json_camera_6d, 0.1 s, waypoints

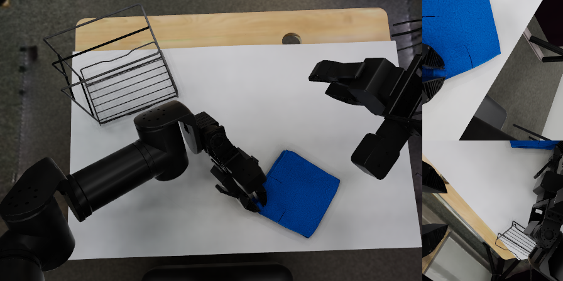R 193 -101 725, -45 -21 87, -74 -46 -49, 41. L 103 141 959, 47 67 57, -77 63 -12, 10. Camera 990, 0 -20 -98
{"right": {"position": [0.193, -0.101, 0.725], "rotation": [-0.505, 0.861, -0.054, -0.736, -0.463, -0.494], "gripper": 0.041}, "left": {"position": [0.103, 0.141, 0.959], "rotation": [0.439, 0.387, -0.811, -0.769, 0.629, -0.116], "gripper": 0.010}}

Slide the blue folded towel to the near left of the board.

{"right": {"position": [0.192, -0.101, 0.725], "rotation": [-0.502, 0.863, -0.052, -0.739, -0.460, -0.493], "gripper": 0.040}, "left": {"position": [0.100, 0.141, 0.963], "rotation": [0.453, 0.386, -0.804, -0.766, 0.630, -0.129], "gripper": 0.000}}
